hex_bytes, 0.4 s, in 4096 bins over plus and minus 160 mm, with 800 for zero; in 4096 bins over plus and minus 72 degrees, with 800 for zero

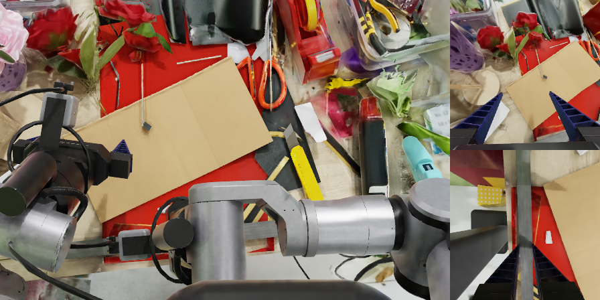R -79 986 14, -31 95 -3, -11 0 99, 27. L -211 905 166, 10 82 56, 99 -3 -14, 103. Camera 1009, 0 99 16, 100 0 0

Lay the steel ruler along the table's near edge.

7E980682A800800800E36800800800800800800000
